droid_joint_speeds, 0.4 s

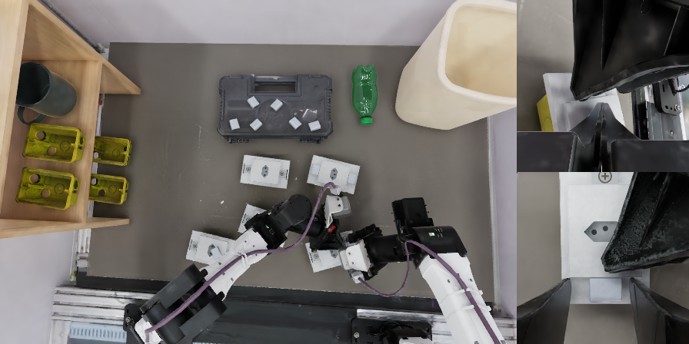R joints 5 91 56 -66 -43 -107, 216 -191 70, -22 67 -71, 95 31 -1, 50. L joints -49 127 72 31 54 -27, 226 -167 67, -25 -94 -24, -70 0 71, 0. Camera 314 -1 861, 11 6 -99, 4 -100 -6

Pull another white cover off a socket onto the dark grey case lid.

[0.00, 0.02, -0.06, 0.06, 0.12, 0.01, 0.44, 0.01, 0.02, 0.03, 0.00, 0.01, -0.01, 1.00]
